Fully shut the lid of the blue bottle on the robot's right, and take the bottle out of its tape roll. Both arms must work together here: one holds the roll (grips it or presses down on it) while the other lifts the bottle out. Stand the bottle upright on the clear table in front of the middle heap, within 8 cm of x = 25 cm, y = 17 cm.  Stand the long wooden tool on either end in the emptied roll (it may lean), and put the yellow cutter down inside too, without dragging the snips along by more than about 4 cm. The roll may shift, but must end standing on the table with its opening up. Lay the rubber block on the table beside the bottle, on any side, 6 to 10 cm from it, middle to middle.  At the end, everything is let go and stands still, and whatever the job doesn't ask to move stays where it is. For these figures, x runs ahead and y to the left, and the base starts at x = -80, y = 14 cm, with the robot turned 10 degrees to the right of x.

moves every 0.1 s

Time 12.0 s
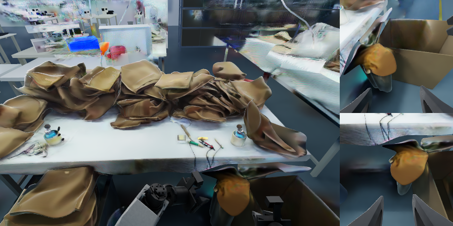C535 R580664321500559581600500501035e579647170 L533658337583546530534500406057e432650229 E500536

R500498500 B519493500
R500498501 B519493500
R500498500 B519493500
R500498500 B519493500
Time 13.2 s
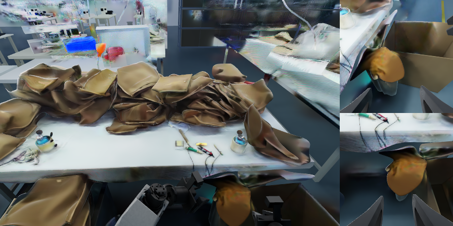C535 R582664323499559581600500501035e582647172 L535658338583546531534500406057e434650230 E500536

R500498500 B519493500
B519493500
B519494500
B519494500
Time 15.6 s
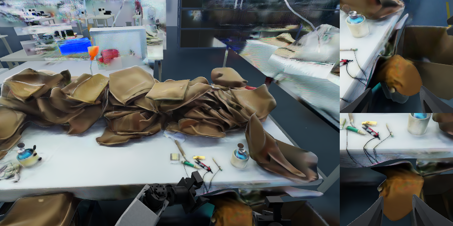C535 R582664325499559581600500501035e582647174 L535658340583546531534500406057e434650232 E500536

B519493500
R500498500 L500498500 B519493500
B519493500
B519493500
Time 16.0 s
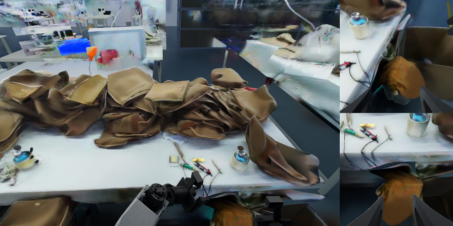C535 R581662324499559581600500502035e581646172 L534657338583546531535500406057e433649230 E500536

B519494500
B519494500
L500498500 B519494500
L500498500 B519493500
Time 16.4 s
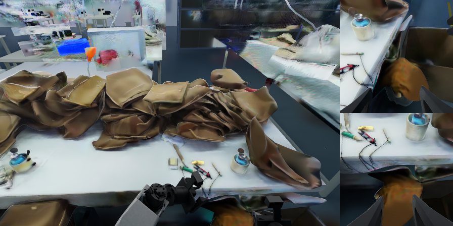C535 R584664328499559581600500501035e584648177 L537658343583546531534500406057e436651235 E500536

B519493500
R500498500 B519493500
B519493500
B519493500
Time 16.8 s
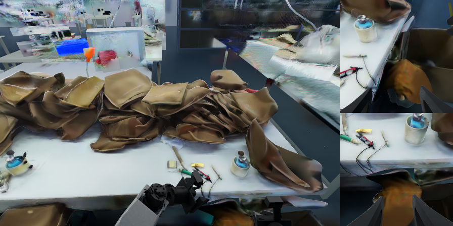C535 R580665322498559581600500502035e582648171 L533659337583546531535500406057e433651228 E500536

B519494500
B519494500
B519494500
R500498500 B519493500
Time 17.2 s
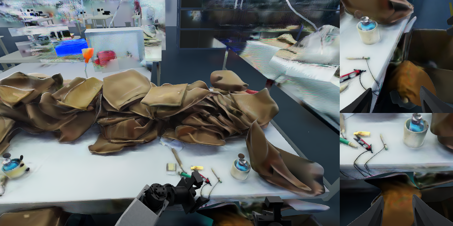C535 R583664324499559581600500502035e583648173 L536659339583546531535500406057e435651231 E500536

B519493500
B519493500
B519493500
B519493500
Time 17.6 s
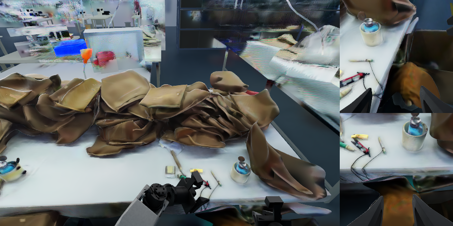C535 R582663325499559581600500502035e583646173 L535657339583546531535500406057e435649231 E500536

B519493500
B519494500
B519494500
L500498500 B519494500
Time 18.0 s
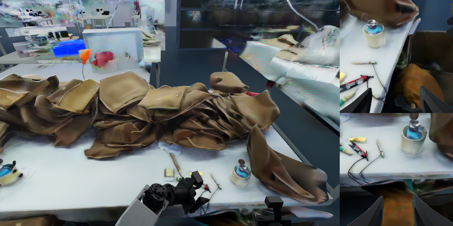C535 R582664323499559581600500501035e581648172 L535658338583546530534500406057e434651230 E500536

B519493500
B519493500
B519493500
B519493500
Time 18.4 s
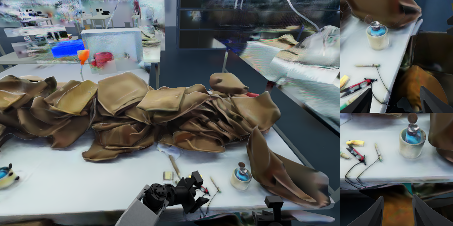C535 R578665321500559581600500501035e577649170 L531660337583546530534500406057e430652229 E500536

B519493500
B519493500
B519494500
B519494501
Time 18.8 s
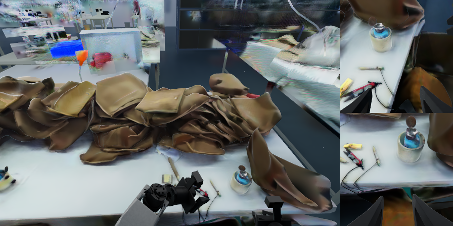C535 R582663323499559581600500502035e583647172 L536658338583546531535500406057e435650230 E500536

B519494500
B519493500
B519493500
B519493500
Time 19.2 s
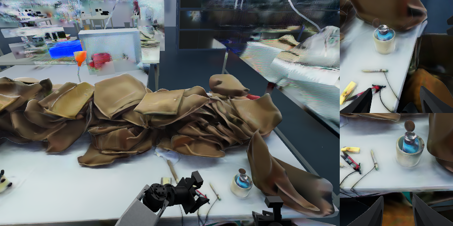C535 R583664322499559581600500502035e583647170 L536658337583546531535500406057e435650228 E500536

B519493500
B519493500
B519493500
B519494500
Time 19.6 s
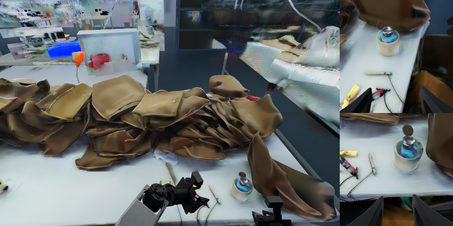C535 R580665324499559581600500501035e580648173 L533659339583546530534500406057e432651231 E500536

B519494500
B519494500
B519493500
B519493500
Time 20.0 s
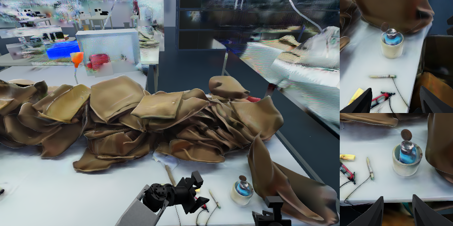C535 R580664324499559581600500501035e580648172 L533659339583546531534500406057e432651231 E500536

B519493500
B519493500
B519493500
B519494500
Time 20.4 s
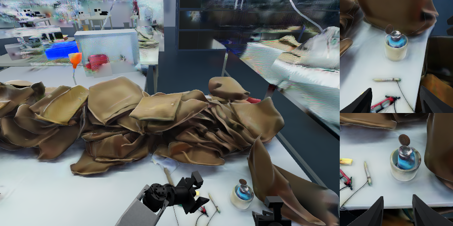C535 R582664325499559581600500501035e582648173 L535659340583546531535500406057e434651231 E500536

R500498501 B519494500
B519494500
L500498501 B519493500
B519493500
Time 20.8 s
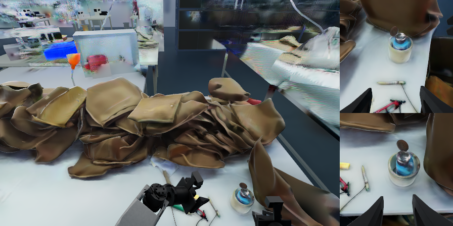C536 R584667322499559581600500501035e583651171 L537662337583546531534500406057e435654229 E500536

B519493500
L500498500 B519493500
B514495500
B509496500
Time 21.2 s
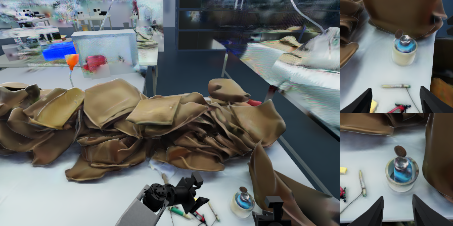C535 R586658323498559581600500502035e587642172 L539653338583546531535500406057e438645229 E500536

B505498500
hold
hold
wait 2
R501501513499500500493
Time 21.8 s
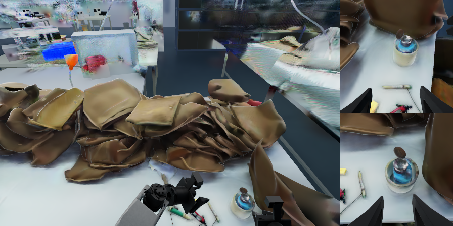C535 R586658323498559581600500502035e587642172 L539653338583546531535500406057e438645229 E500536

R501502526498500500493
R501501538497499500482
R501498542498499500486
R501499542498499500493
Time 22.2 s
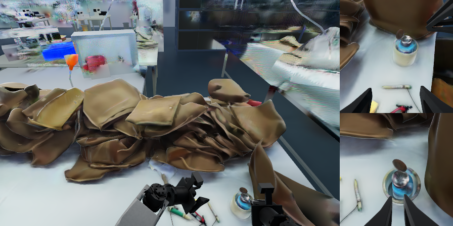C535 R586661334498563578600499503014e587646185 L539653338583546531535500406057e438645229 E500536

R500499527e511504531 L500498500
R500499527498499500492e513502530
R503502531497499499492
R503504539496499500500
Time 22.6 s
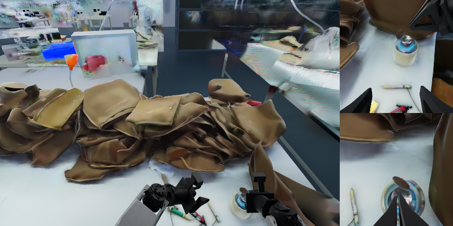C535 R586664347497566575600500504003e591648199 L539653338583546531535500406057e438645229 E500536

R501495528
R499498526500499500496 L500498500
R497506529e508498528
R497509525e509497525
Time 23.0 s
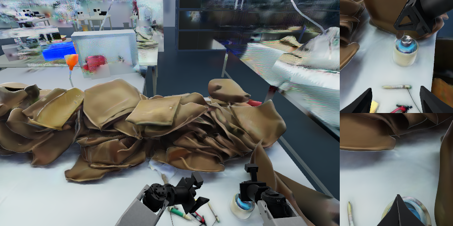C535 R583667357496568573600501505000e592649210 L539653338583546531535500406057e438645229 E500536

R501504515
R504507505
R504512492
R505510483 L500498500
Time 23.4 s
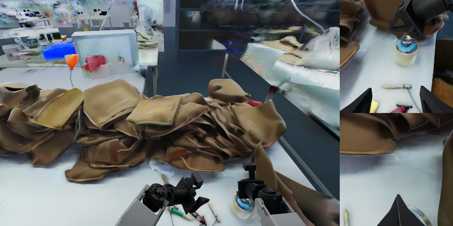C535 R584669359496567574600500505000e594649212 L539653338583546531535500406057e438645229 E500536

R504506479e514495479
R504503479e516494479
R505503479
R505505478
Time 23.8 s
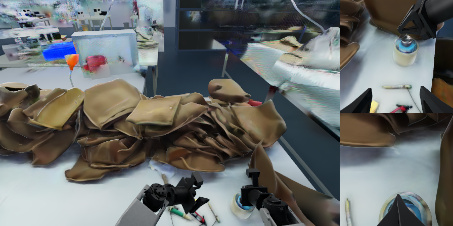C535 R585669352496566575600500506000e598648205 L539653338583546531535500406057e438645229 E500536

R503507481
R502507486
R502507492e513494493 L500498500
R503506497e515494497
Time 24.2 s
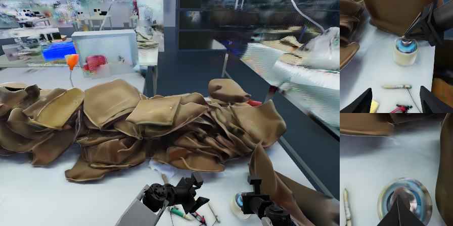C535 R586673348496567574600500505000e599647200 L539653338583546531535500406057e438645229 E500536

R503505498
R503504498
R502494497
R503486495501500500500e513494496
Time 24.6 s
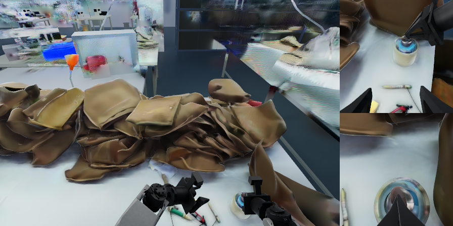C535 R586673347496567575600500505000e602646199 L539653338583546531535500406057e439645229 E500536

R505488493508500500500e518491483 L510503500
R510493492516500500500 L519508501500499501500
R511503488516500500500 L530512500
R509510485513500500500 L536512500499499501500
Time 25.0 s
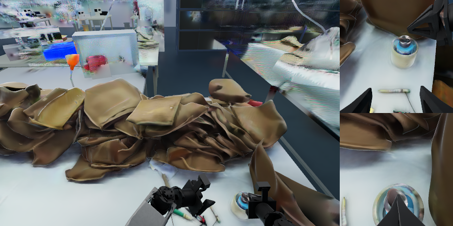C535 R589670345495550587600501505000e607643191 L546657337582547532536500407057e443646229 E500536

R507507489511500500500 L531509502
R508506492510500500500 L531508503
R509507494509500500500 L532511503500499501500
R509507495507500499500 L528511503
